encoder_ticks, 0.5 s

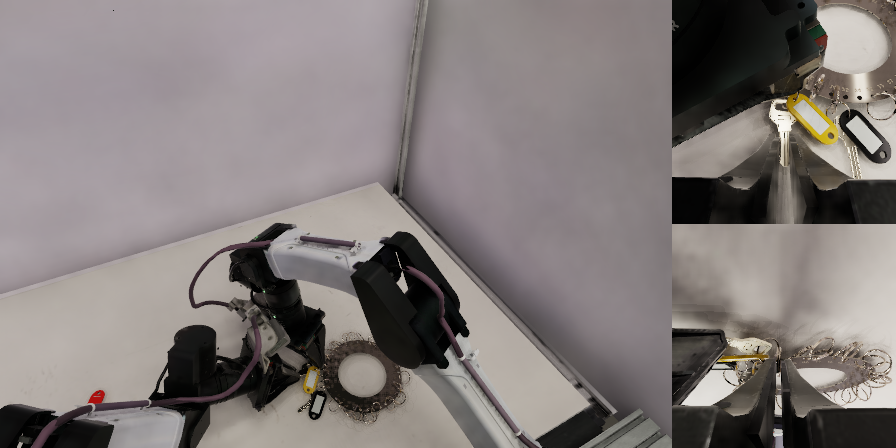R joints 25 137 113 -76 2 -9, 356 -152 26, -13 -9 -99, 55 -84 1, 6. L joints -38 129 68 39 43 14, 349 -106 26, 9 -94 -33, -99 -11 2, 6. Camera -33 0 714, 67 -33 -66, -44 -90 0
2332,3608,3335,1186,2069,1946,6,1611,3517,2816,2493,2536,2208,6

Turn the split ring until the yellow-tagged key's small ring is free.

2316,3347,2960,1579,2018,1929,0,1614,3512,2811,2492,2542,2212,0
